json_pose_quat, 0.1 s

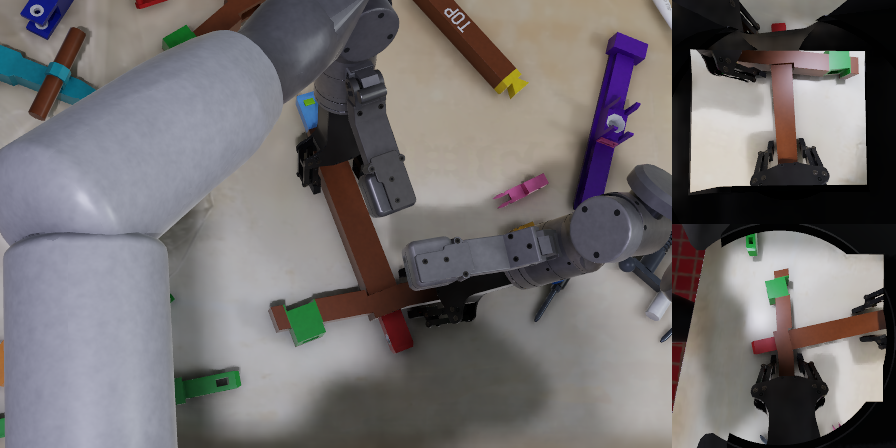R 311 -44 19, -11 49 -87, 98 21 0, 39. L 439 46 20, -31 -13 -94, -38 92 -1, 47. Camera 178 198 848, 24 -18 -96, 1 -98 18
{"right": {"position": [0.311, -0.044, 0.019], "rotation": [0.202, -0.606, -0.752, -0.162], "gripper": 0.039}, "left": {"position": [0.439, 0.046, 0.020], "rotation": [0.166, 0.191, -0.967, 0.037], "gripper": 0.047}}

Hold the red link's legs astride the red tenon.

{"right": {"position": [0.312, -0.052, 0.046], "rotation": [0.203, -0.606, -0.752, -0.161], "gripper": 0.041}, "left": {"position": [0.443, 0.048, 0.047], "rotation": [0.165, 0.194, -0.966, 0.037], "gripper": 0.048}}
